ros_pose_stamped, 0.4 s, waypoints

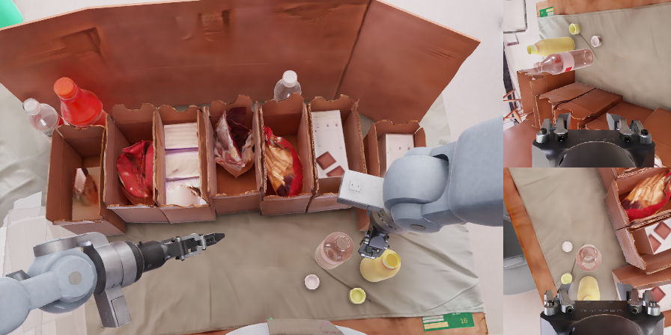R 277 -154 318, 0 1 -100, 97 -25 0, 65. L 268 130 270, 34 -67 -66, -1 70 -72, 54. Camera 119 50 1172, 31 1 -95, 2 -100 0
right_pose: {position: {x: 0.2770, y: -0.1538, z: 0.3179}, orientation: {x: -0.792, y: -0.611, z: -0.002, w: 0.002}}
right_gripper: {position: 0.0646}
left_pose: {position: {x: 0.2679, y: 0.1304, z: 0.2705}, orientation: {x: -0.072, y: 0.907, z: -0.383, w: 0.156}}
left_gripper: {position: 0.0540}

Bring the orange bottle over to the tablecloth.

right_pose: {position: {x: 0.2773, y: -0.1541, z: 0.3180}, orientation: {x: -0.791, y: -0.612, z: -0.001, w: 0.001}}
right_gripper: {position: 0.0652}
left_pose: {position: {x: 0.3029, y: 0.1844, z: 0.2936}, orientation: {x: -0.287, y: 0.859, z: -0.403, w: 0.129}}
left_gripper: {position: 0.0679}
